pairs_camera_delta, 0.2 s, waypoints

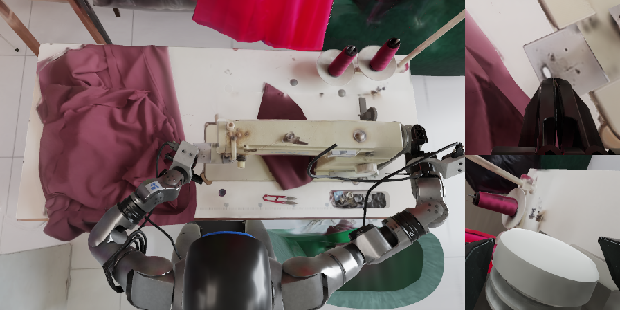R 465 -35 737, 29 -67 68, 33 74 59, 82. L -111 7 857, 28 -43 86, 90 43 -8, 0. Camera 859, 7 -20 -98

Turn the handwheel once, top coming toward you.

R: position x=-2 y=+29 z=+20 rotation rx=-6.4 ry=-0.2 rz=+1.8 | L: position x=-13 y=+14 z=+13 rotation rx=-2.9 ry=-3.3 rz=+0.1
